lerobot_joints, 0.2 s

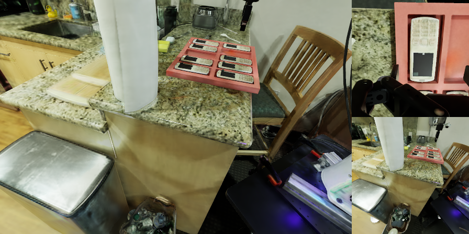R joints -6 27 -4 -82 2 108 -55, 683 -110 112, 0 0 -100, -70 71 0, 88. Camera 31 608 335, 64 -38 -66, -46 -88 6
{"j1.pos": -6.0, "j2.pos": 26.8, "j3.pos": -4.1, "j4.pos": -81.8, "j5.pos": 2.0, "j6.pos": 108.2, "j7.pos": -55.4, "grip.pos": 100}

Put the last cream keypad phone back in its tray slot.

{"done": true}
